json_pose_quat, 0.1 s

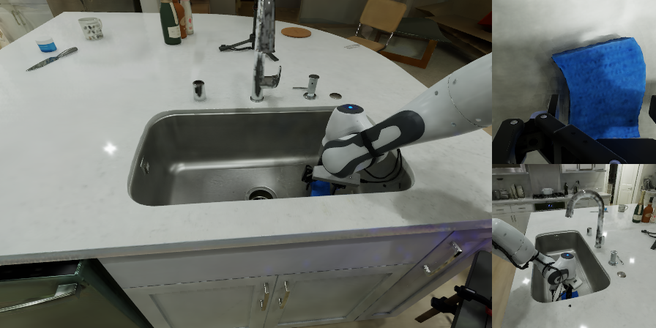R 642 -187 -227, 0 1 -100, 85 53 1, 88. Camera 435 439 464, 49 -53 -69, -72 -70 3
{"arm": {"position": [0.642, -0.187, -0.227], "rotation": [0.001, -0.484, -0.875, -0.004], "gripper": 0.088}}

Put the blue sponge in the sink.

{"arm": {"position": [0.640, -0.189, -0.175], "rotation": [0.004, -0.484, -0.875, 0.001]}}
